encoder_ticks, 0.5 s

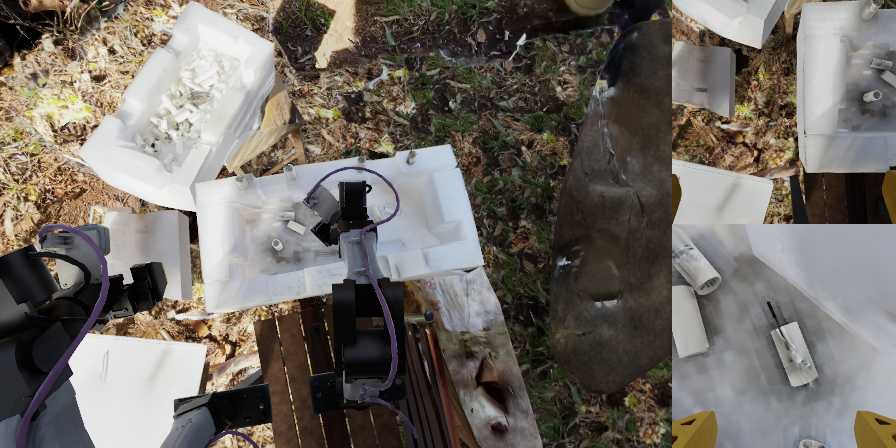R joints -7 110 56 -13 -18 -42, 395 -150 67, 40 26 -88, 61 -79 5, 62. L joints 12 77 98 -84 6 11, 275 194 385, 47 0 -88, 0 -100 0, 93. Camera 167 -130 973, 23 -3 -97, -16 -99 0
1967,3296,2685,1896,1845,1574,62,2189,2925,3168,1096,2112,2173,93

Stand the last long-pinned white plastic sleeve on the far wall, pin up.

1933,3328,2657,2006,1707,1301,63,2189,2925,3168,1096,2112,2173,93
